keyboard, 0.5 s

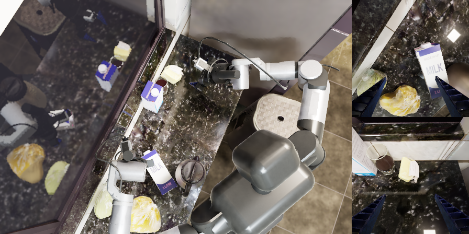R 103 1407 556, -65 70 30, 42 0 91, 103. L -163 1368 116, -3 98 19, 97 -2 25, 103. Camera 1541, 1 97 24, 100 -1 0

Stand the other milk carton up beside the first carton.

L> d33 f45 w8 k11 q8 l11
